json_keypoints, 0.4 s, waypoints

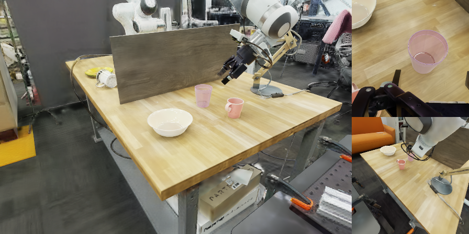R 626 -105 118, 40 58 -71, 83 -55 1, 87. Camera 13 547 421, 72 -50 -48, -58 -82 -2
{"arm": {"points": [578.0, -174.7, 202.4, 581.3, -74.9, 116.8, 670.7, -134.3, 118.4]}}

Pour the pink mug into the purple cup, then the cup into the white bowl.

{"arm": {"points": [586.4, -176.2, 195.2, 585.5, -75.6, 110.5, 676.8, -132.9, 110.1]}}
